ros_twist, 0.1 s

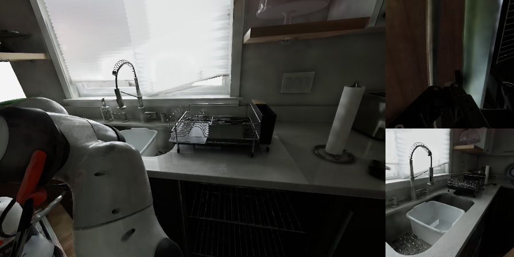R 140 -577 -269, 49 -3 -87, 82 34 46, 38. Camera 103 -605 417, 72 57 -40, 60 -80 -5

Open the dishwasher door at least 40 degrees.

twist: {linear: {x: -0.101, y: -0.058, z: 0.011}, angular: {x: 0.03, y: -0.01, z: 0.00}}
gripper: {position: 0.052}
